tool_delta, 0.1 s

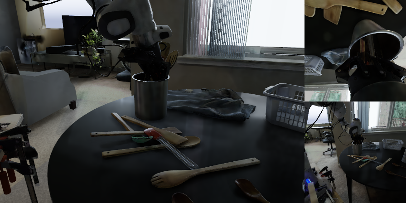R 28 238 882, 26 92 30, -79 3 61, 29. Camera 373, 0 34 94, 100 0 0

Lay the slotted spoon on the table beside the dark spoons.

R500500502500500500497
